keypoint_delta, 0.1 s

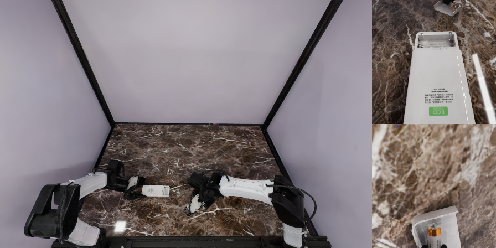R 92 850 279, -16 98 7, -65 -16 75, 10. L -186 808 311, 85 52 1, 1 1 -100, 54. Camera 874, 2 72 69, 100 -3 0

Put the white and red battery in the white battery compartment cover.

R501493500504502492485495514 L500500500500500511500500490
